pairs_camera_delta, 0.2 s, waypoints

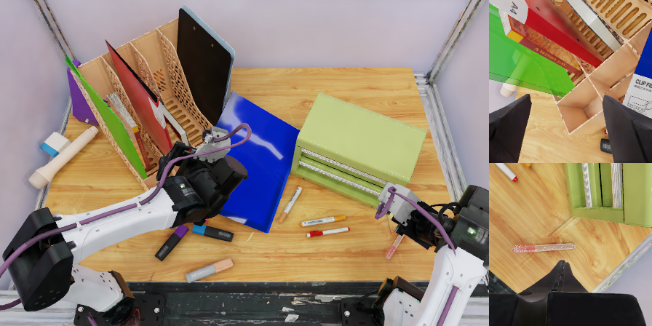R 360 128 870, -27 -15 95, 53 -85 2, 0. L -153 -1 910, -35 -60 72, 80 21 56, 72. Camera 972, -1 -51 -86

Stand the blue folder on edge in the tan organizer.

R: position x=+0 y=+0 z=+0 rotation rx=-0.1 ry=+0.0 rz=+0.1 | L: position x=+6 y=+12 z=-1 rotation rx=-0.5 ry=-4.0 rz=+12.8 grip=-1
